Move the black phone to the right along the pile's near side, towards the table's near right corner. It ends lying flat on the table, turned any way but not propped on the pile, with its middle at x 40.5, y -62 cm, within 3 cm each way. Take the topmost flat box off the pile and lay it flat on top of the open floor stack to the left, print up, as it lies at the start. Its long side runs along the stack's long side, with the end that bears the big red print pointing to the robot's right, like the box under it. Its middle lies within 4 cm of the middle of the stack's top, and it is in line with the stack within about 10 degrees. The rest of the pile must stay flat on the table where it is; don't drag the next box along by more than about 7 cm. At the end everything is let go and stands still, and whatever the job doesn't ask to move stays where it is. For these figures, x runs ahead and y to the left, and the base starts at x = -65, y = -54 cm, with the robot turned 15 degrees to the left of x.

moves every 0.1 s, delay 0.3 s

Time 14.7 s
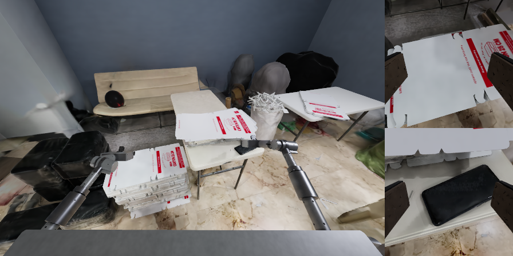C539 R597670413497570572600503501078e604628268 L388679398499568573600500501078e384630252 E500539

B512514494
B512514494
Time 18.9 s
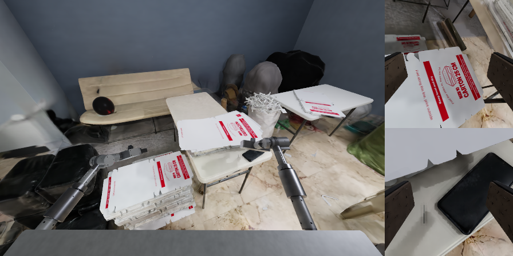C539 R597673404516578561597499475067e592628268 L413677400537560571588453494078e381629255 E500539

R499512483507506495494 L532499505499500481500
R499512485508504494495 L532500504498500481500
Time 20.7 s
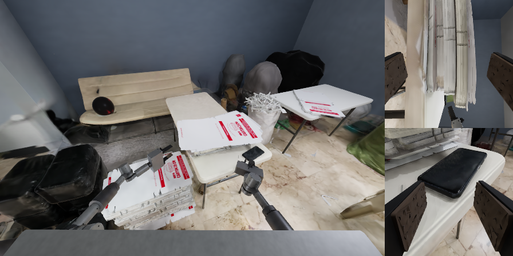C539 R597687387542537583589501454044e588630241 L462680406568506573507400502078e405629273 E500539

R509513513
R511512516499501499500
R510510516
R507504516
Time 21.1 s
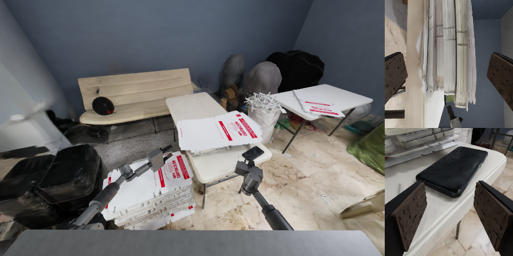C539 R598689388543537582589500454044e589630243 L462680406568506573507400502078e405629273 E500539

R505501515
R505500516
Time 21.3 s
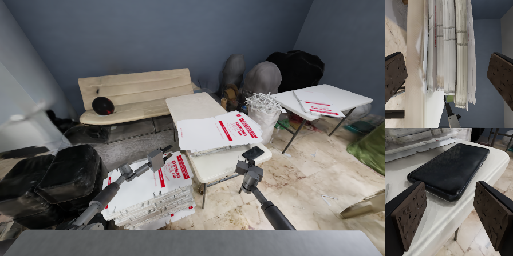C539 R600691391543538582589498454044e590630247 L462680406568506573507400502078e405629273 E500539

R505499517
R505499517
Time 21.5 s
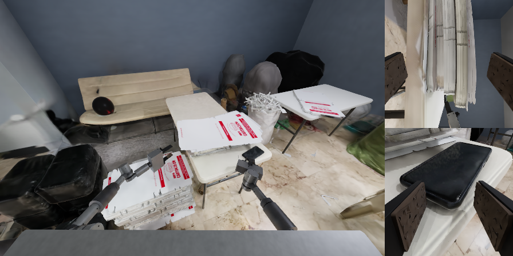C539 R602692394544538582588498453044e591630250 L462680406568506573507400502078e405629273 E500539

R506499518
R506499518
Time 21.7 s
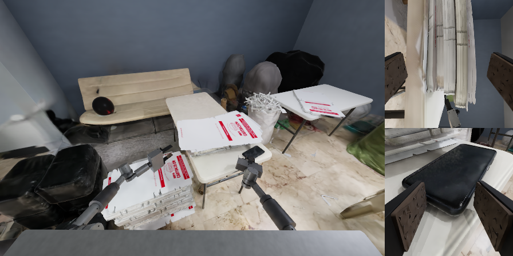C539 R603692398544538582588498453044e591630254 L462680406568506573507400502078e405629273 E500539

R505499518
R503499510
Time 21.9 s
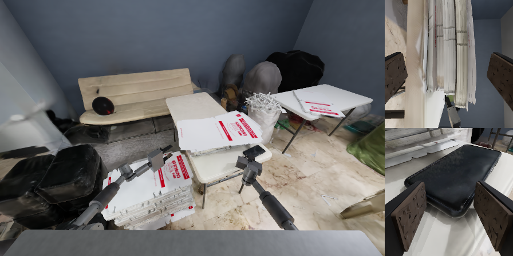C539 R604692401544538582588498453044e592630257 L462680406568506573507400502078e405629273 E500539

R501499504
hold
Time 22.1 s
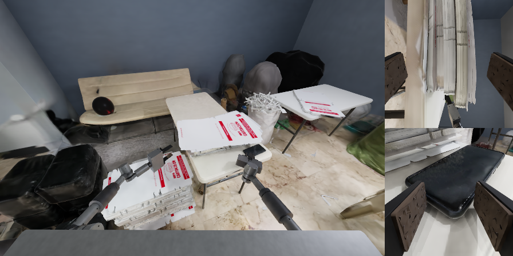C539 R605692405544538582588498453044e592630260 L462680406568506573507400502078e405629273 E500539

hold
hold
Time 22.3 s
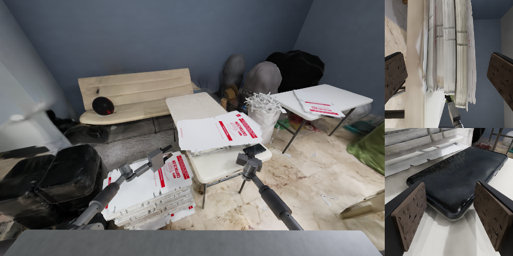C539 R605692407544537582588498453044e592630262 L462680406568506573507400502078e405629273 E500539

hold
R496496492
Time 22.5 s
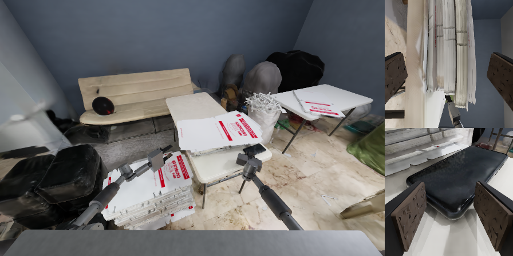C539 R605692407544537582588498453044e592630262 L462680406568506573507400502078e405629273 E500539

R492492484
R497485474497500502500 L507491503500500500483
R504478468494500503500 L514482506499501500483
R510475465492501505500 L521475509500501500468
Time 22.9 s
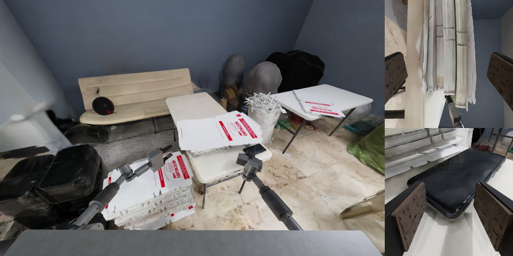C539 R605691405544537582588498453044e592630260 L462680406568506573507400502078e405629273 E500539

R513473464491501506500 L524472512500500500473
R512474467492501506500 L521484514500500500480
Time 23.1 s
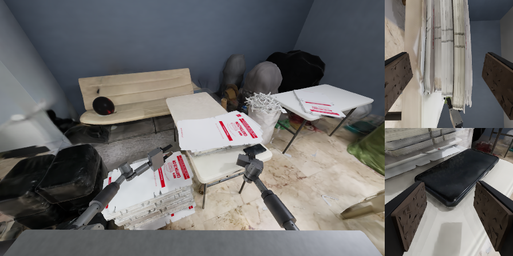C539 R604687399543540581589498454044e590630253 L463677408568505573506400502065e406629273 E500539

R512475469493501506500 L519495516500500500487e500495519
R508481476494501504500 L515499514500500500495e498495519
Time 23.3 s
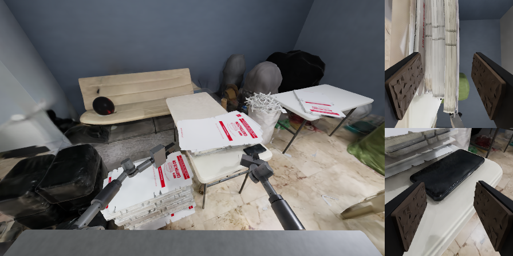C539 R606681392542547578589497454044e589630244 L468672410568506573506400502042e407629273 E500539

R506486482496500503500 L510500511
R504494491 L505499506500500500472
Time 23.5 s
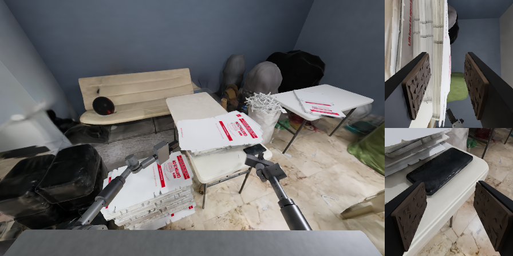C539 R608675385540553575589499454044e590629238 L473668413569505573506400502030e409628275 E500539

R502499498 L502499502500500500472
L500500500500500500491
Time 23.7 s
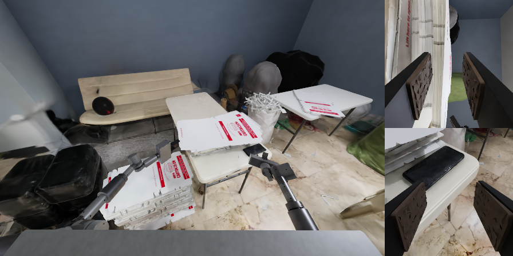C539 R610671381539557572589499453044e592629235 L476669415569506573506400502028e408627278 E500539

hold
hold
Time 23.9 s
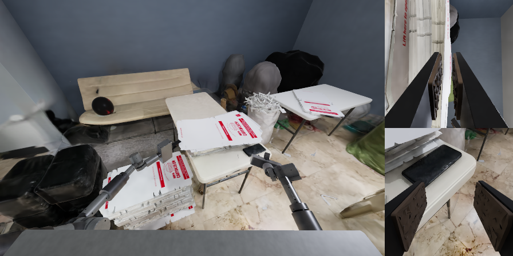C539 R610670379538558572589500454044e593629234 L477669416569506573506400502005e409627280 E500539

hold
L498488500
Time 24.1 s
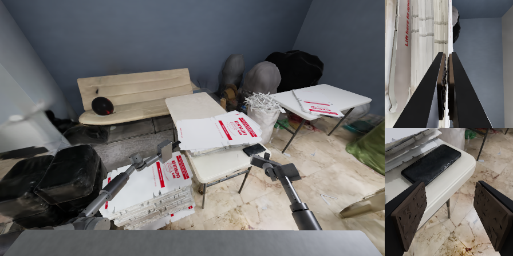C539 R610670379538558572589500454044e593629234 L477670416568506573507400502002e409627280 E500539

L496477500
L495474499
L496476498
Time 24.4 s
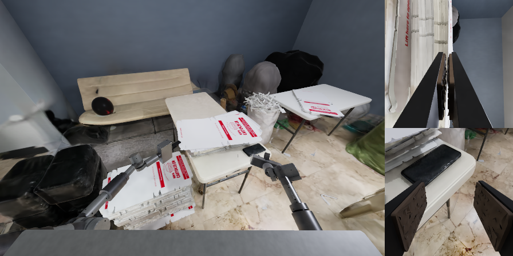C539 R610670379538558572589500454044e593629234 L476669416568506573506400503001e409627279 E500539

L497487498
L499497499
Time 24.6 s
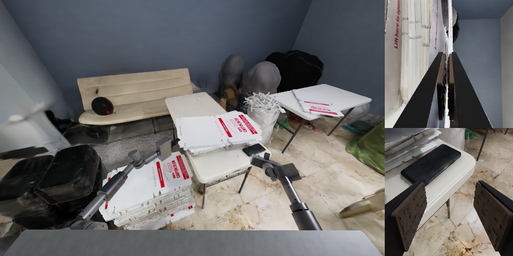C539 R610670379538558572589500454044e593629234 L476662417568506573506400502001e407627277 E500539

hold
hold
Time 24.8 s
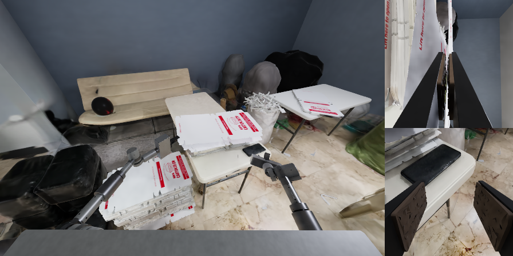C539 R610670379538558572589500454044e593629234 L475657417568505573506400502002e406628275 E500539

hold
hold
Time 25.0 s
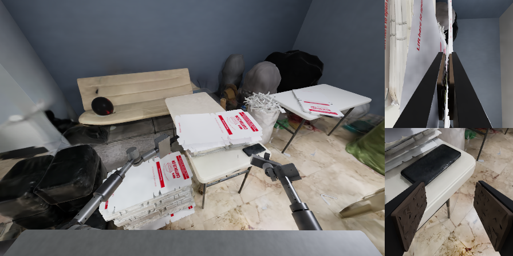C539 R610670379538558572589500454044e593629234 L475657416568506573506400502001e405628275 E500539

hold
L489500494
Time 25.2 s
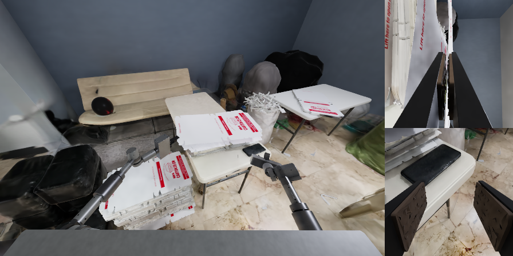C539 R610670379538558572589500454044e593629234 L475658416568506573506400502001e405628275 E500539

L478500488
L465501481500499501499
L455501476500498501499
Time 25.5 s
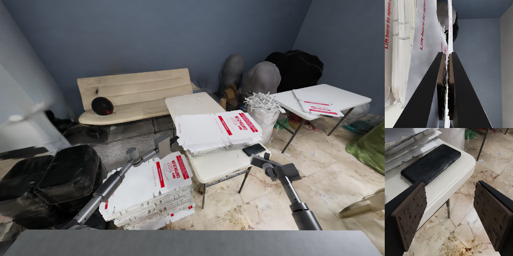C539 R610670379538558572589500454044e593629234 L474657416568506573506400502001e405628274 E500539

L451502473500497500499
L450502472
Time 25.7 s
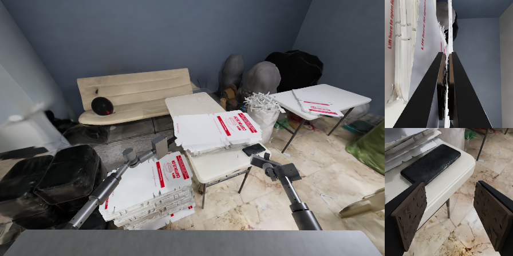C539 R610670379538558572589500454044e593629234 L469657413568506573506400502001e402629271 E500539

L450502472499498501499
L449501473500497501499
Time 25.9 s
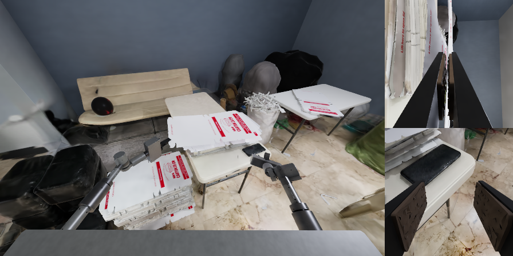C539 R610670379538558572589500454044e593629234 L458657408567506574507400502001e398630264 E500539

L450501472
L450501472499498500499
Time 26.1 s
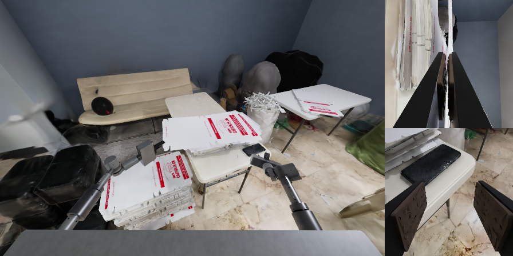C539 R610670379538558572589500454044e593629234 L449657402566506574506400502001e395631257 E500539

L451502472499498501499
L450502473500498501499
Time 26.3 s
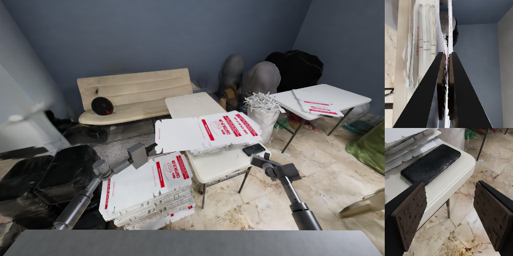C539 R610670379538558572589500454044e593629234 L438657397565506576507400502001e391631251 E500539

L451501473500498500499
L450500473500497500499
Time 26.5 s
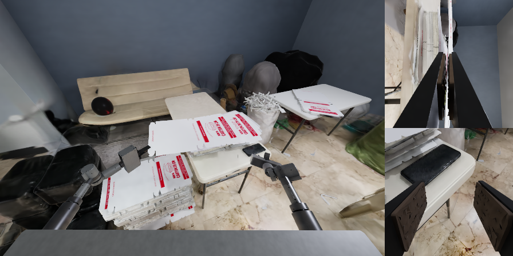C539 R610670379538558572589500454044e593629234 L428657391564506577507400502001e388630245 E500539

L450500473
L450500473500498500499
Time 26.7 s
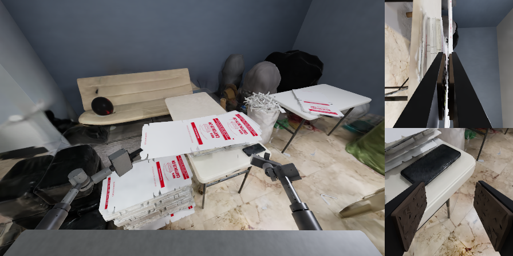C539 R610670379538558572589500454044e593629234 L418657385563506577507400502001e384630240 E500539

L450500473500497501499
L450500473
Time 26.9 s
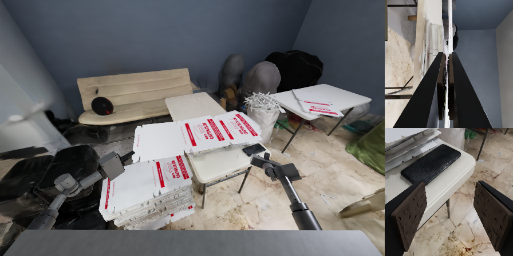C539 R610670379538558572589500454044e593629234 L407657380562506579507400503001e382628235 E500539

L450500473499498500499
L451500473499498500499
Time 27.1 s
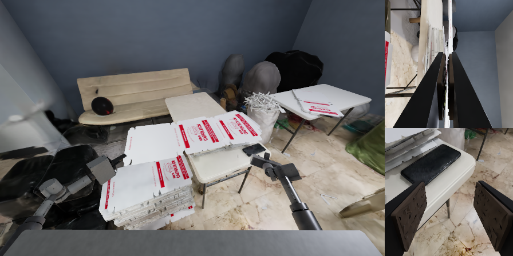C539 R610670379538558572589500454044e593629234 L397656374560506580507400503001e378627231 E500539

L450500472500498500499
L450500473500497501499e489494492
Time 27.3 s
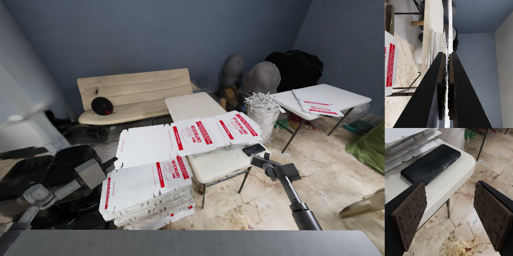C539 R610670379538558572589500454044e593629234 L386656369559507580507400503001e375625228 E500539

L451499474e489494493
L450499474500498500499
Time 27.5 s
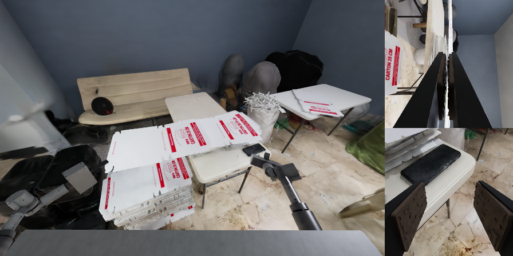C539 R610670379538558572589500454044e593629234 L376656363558507581507400503001e372624225 E500539

L450498474500498500499
L451499473500498501499
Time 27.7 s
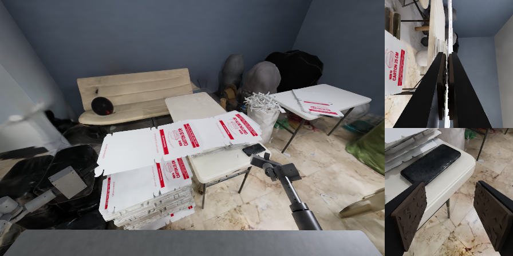C539 R610670379538558572589500454044e593629234 L365656357557507582508400504001e369622223 E500539

L452504474500497501499
L452507474
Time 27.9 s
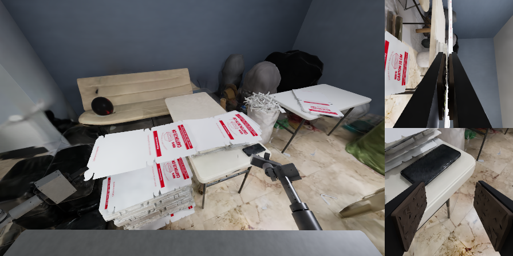C539 R610670379538558572589500454044e593629234 L355656352556507583507400503001e366621222 E500539

L470527483
L487544493
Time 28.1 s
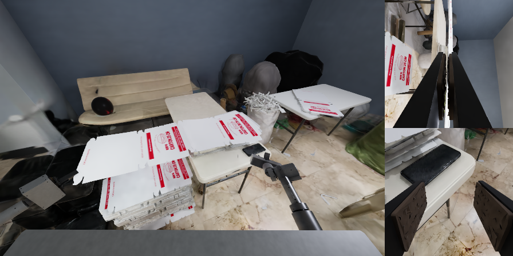C539 R610670379538558572589500454044e593629234 L344656347554507584508400503001e362619222 E500539

L502551501
L508552504
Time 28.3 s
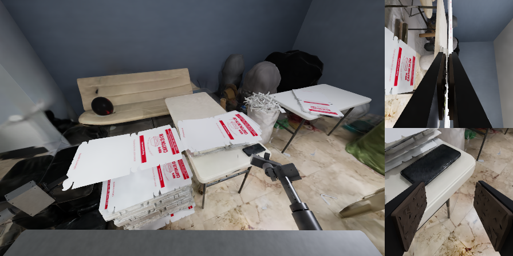C539 R610670379538558572589500454044e593629234 L335659341553508585509400504002e358617223 E500539

L510551507
L510553505
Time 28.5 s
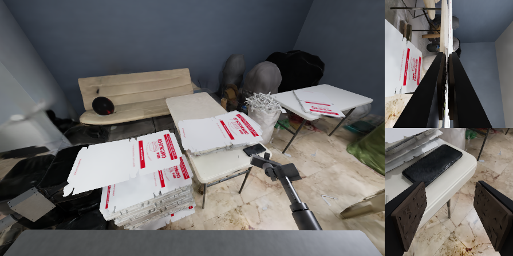C539 R610670379538558572589500454044e593629234 L333671339553508585509400504002e355618229 E500539

L510551508
L511547510498498501499
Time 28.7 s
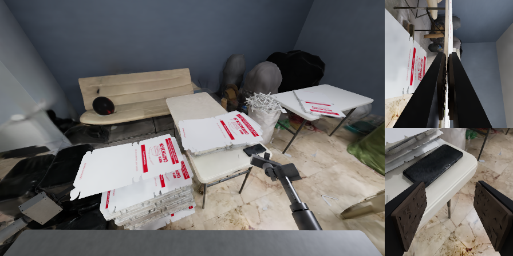C539 R610670379538558572589500454044e593629234 L335682340553509585509401504002e352618237 E500539

L505526509502499499499
L507532503500499500499
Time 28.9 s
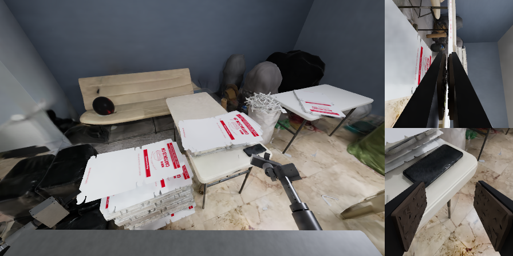C539 R610670379538558572589500454044e593629234 L337694339553510585510401505002e347616249 E500539

R500498500 L504526502501501499499e507531499
R499496499 L507532502500500500499e510533499
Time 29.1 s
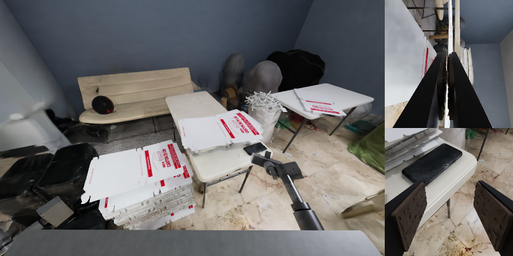C539 R610666379538559572589500454044e593629234 L339697342551510585510401506002e343613256 E500539

R499492500 L505526502501501499499
R500492499 L508533503499500500499
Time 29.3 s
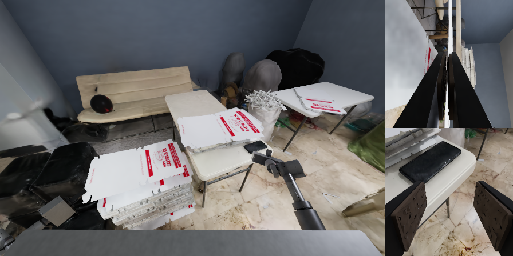C539 R610663379538559572589500454044e593629235 L340698342551510585509401506002e344614256 E500539

R500491499 L504525503502501499499
R499491499 L508531502500500500499
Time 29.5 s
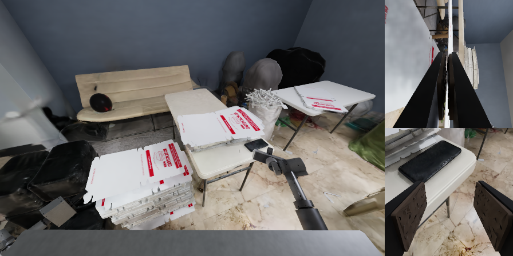C539 R610658379538559572589500454044e593629235 L341699342551510585509401506002e345615256 E500539

R499491499 L505525502502501499499
R500490499 L505528503
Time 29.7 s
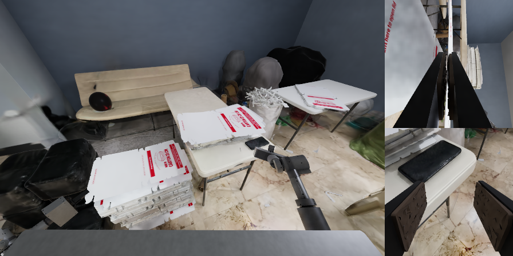C539 R611653379538559572589500453044e593629237 L342700343552510585509401506001e345615256 E500539

R500491499e493526513 L508536504499499501499
R499491500e493526514 L505526503501501499499
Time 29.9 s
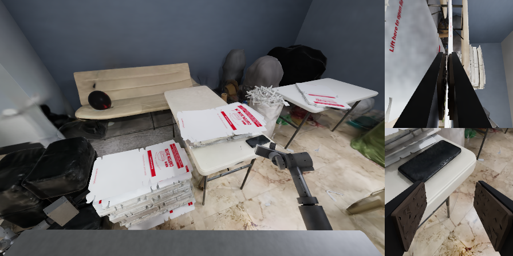C539 R610648379538559572589500453044e593630238 L344700343552510585509401506002e346616256 E500539

R498491499 L503517501502502498499
R500490499 L502518501
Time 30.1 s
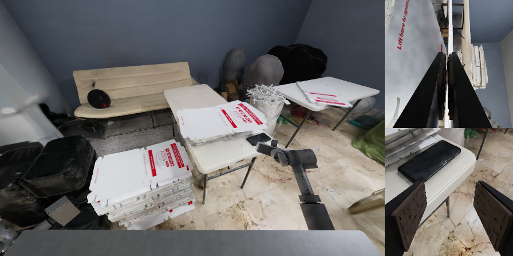C539 R611643379538558572589499453044e593630240 L345701344551510585509401506002e347616257 E500539

R500491499 L502518501
R500490499 L502517500
